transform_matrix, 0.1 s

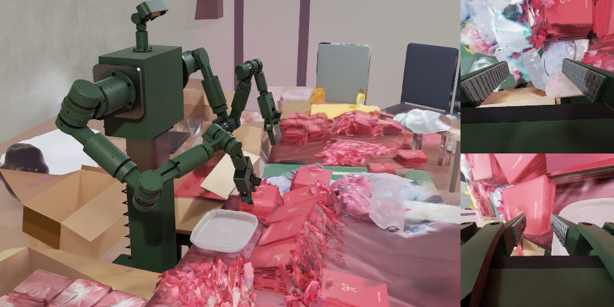R 415 12 106, -3 64 -77, 7 -76 -64, 45. L 395 429 180, 29 -1 -96, -1 -100 1, 85. Camera 947 -1676 918, -32 88 -34, 94 34 0
right matrix: 0.998 0.065 -0.025 0.415 0.066 -0.763 0.642 0.012 0.023 -0.643 -0.766 0.106; gripper: 0.045
left matrix: 0.956 -0.005 0.294 0.395 -0.003 -1.000 -0.009 0.429 0.294 0.008 -0.956 0.180; gripper: 0.085

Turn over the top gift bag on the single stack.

right matrix: 0.998 0.064 -0.028 0.416 0.067 -0.762 0.645 0.019 0.020 -0.645 -0.764 0.096; gripper: 0.047
